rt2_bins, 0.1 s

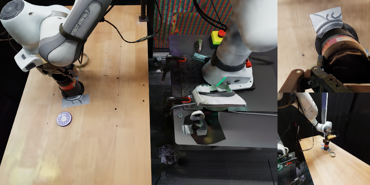R 668 107 100, -1 -1 -100, -100 4 1, 73. Camera 323 466 747, 4 -44 -90, -100 -7 -1

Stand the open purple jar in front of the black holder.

0 128 128 128 128 128 128 160
